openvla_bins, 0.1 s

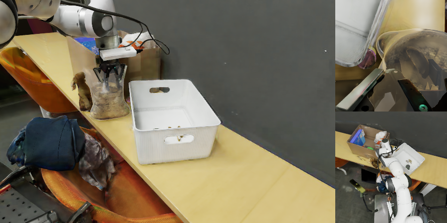R -239 -108 901, -2 87 50, -82 27 -50, 44. Camera 549, 5 -84 -54

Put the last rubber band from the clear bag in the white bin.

128 128 128 128 128 128 127
